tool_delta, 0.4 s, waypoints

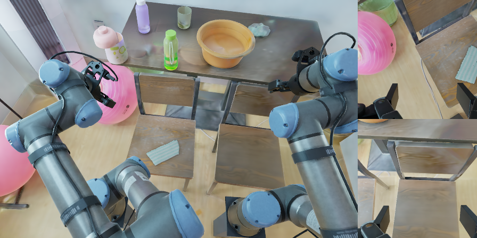R 399 620 505, 3 89 46, 100 2 -9, 87. L -276 711 530, 15 90 41, 82 12 -56, 74. Camera 1180, 2 85 52, 100 -3 0

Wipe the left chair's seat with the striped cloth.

L462569601481493571481
